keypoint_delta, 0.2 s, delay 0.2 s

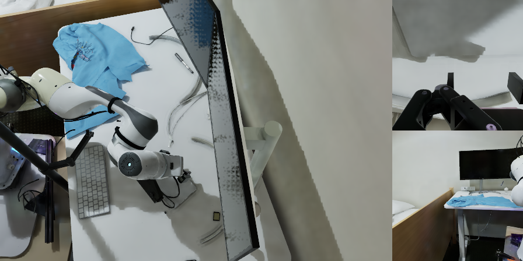R -59 1106 422, 38 87 31, -64 0 77, 70. Camera 1156, -1 89 46, 100 1 0

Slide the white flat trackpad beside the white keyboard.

R520545501499497512500497501
